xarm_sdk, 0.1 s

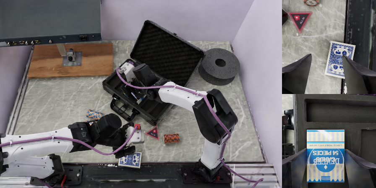R 358 -4 81, 51 49 -70, 76 -63 12, 64. L 95 1 105, 6 -78 -63, -100 -6 -3, 57. Camera -180 -10 958, 51 -3 -86, -1 -100 2
right.set_servo_cartesian([358.0, -4.5, 80.8, 170.7, -44.4, 56.9])
right.set_gripper_position(627)
left.set_servo_cartesian([94.9, 0.8, 104.8, -177.1, -51.1, -89.1])
left.set_gripper_position(559)

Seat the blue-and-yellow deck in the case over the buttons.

right.set_servo_cartesian([359.6, 0.4, 79.0, 170.4, -48.5, 56.6])
right.set_gripper_position(489)
left.set_servo_cartesian([94.9, 0.8, 104.9, -177.0, -51.2, -89.1])
left.set_gripper_position(555)
